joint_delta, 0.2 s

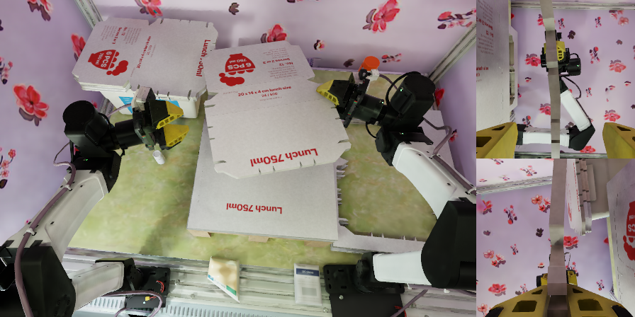R joints -4 87 53 29 -66 91, 398 -179 282, 46 89 -4, -10 1 -99, 8. L joints 0 77 45 34 75 -91, 320 136 294, 26 -97 0, 2 1 100, 59. Camera -6 10 803, 41 1 -91, -1 -100 -2

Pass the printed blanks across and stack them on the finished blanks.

R500496503534480501492 L500500500500500500499
